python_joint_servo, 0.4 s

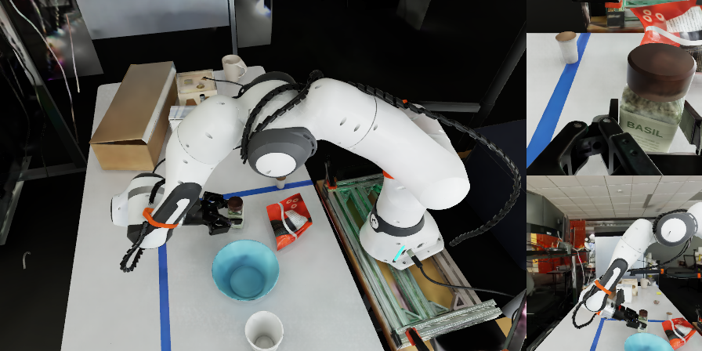R joints -10 58 -7 -83 -13 77 -14, 378 -191 57, -92 -3 -38, -2 100 -3, 56. Camera 453 439 919, -16 -65 -74, -97 24 0
arm.servo_j([-0.170, 1.007, -0.128, -1.455, -0.219, 1.344, -0.239])
arm.gripper.move(0.056)

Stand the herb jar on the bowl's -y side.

arm.servo_j([-0.189, 1.060, -0.120, -1.386, -0.187, 1.310, -0.245])
arm.gripper.move(0.016)
